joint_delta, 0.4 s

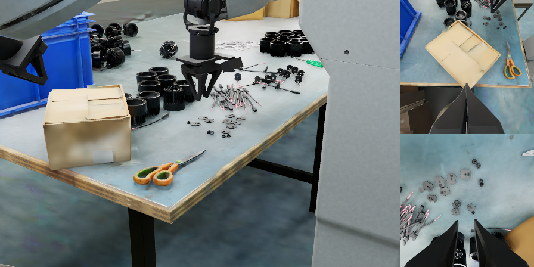R joints -51 -42 85 108 38 12 79, 428 -68 76, 1 0 -100, 16 99 0, 28. L joints 31 63 -45 -93 20 12 67, 542 285 182, 2 -64 -77, -100 -4 0, 0. Camera -167 820 426, 52 -76 -39, -83 -56 0

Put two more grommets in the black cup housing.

R518530522512525486500501
